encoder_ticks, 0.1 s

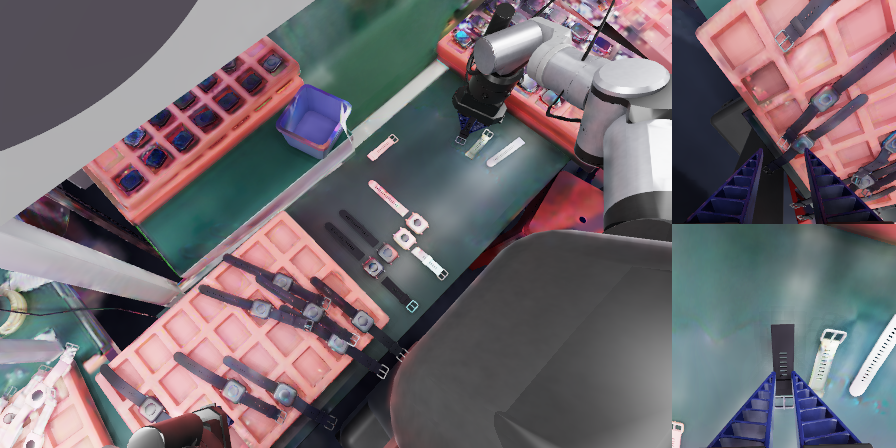R joints -42 -71 52 -43 -93 63 -37, 332 -588 39, 4 -12 -99, -96 -27 0, 18. L joints -16 66 -12 -144 73 105 -32, 207 249 167, 0 0 -100, 87 -49 -1, 44. Camera 176 39 862, 24 -23 -94, -70 -71 0
1565,1240,2636,1556,994,2759,1628,18,1864,2797,1909,415,2875,3245,1683,44

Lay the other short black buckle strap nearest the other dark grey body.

1567,1232,2634,1540,993,2762,1636,0,1864,2797,1909,415,2875,3245,1683,44
